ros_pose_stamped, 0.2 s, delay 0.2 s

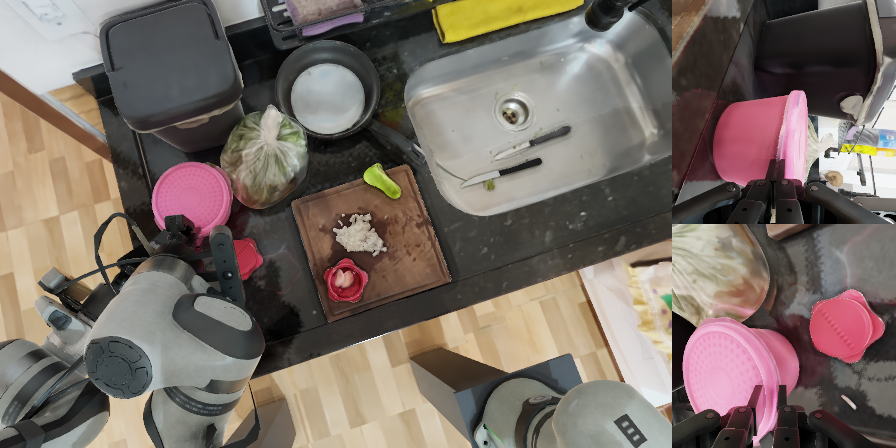R 469 141 103, 48 -9 -87, -86 15 -49, 16. L 488 197 82, 64 -75 -17, 11 -13 98, 2. Camera 289 -51 861, 17 -5 -98, -31 -95 0
right_pose: {position: {x: 0.4686, y: 0.1414, z: 0.1027}, orientation: {x: -0.621, y: 0.741, z: -0.196, w: 0.162}}
right_gripper: {position: 0.0161}
left_pose: {position: {x: 0.4884, y: 0.1968, z: 0.0816}, orientation: {x: 0.719, y: 0.265, z: 0.224, w: 0.603}}
left_gripper: {position: 0.0024}

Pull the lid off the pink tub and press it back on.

right_pose: {position: {x: 0.4727, y: 0.1432, z: 0.0981}, orientation: {x: -0.619, y: 0.742, z: -0.198, w: 0.164}}
right_gripper: {position: 0.0000}
left_pose: {position: {x: 0.4885, y: 0.1968, z: 0.0817}, orientation: {x: 0.719, y: 0.264, z: 0.224, w: 0.602}}
left_gripper: {position: 0.0000}
